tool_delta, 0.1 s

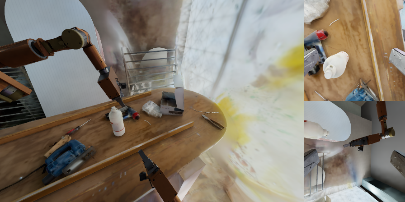R -39 401 217, -61 -47 64, 12 -85 -51, 83. L -147 289 432, 31 95 8, 26 0 -96, 83. Base. Camera 614, 0 57 82, 100 -1 0

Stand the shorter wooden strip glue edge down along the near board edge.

R500500500500500500501 L500500500500500500501 B495509511
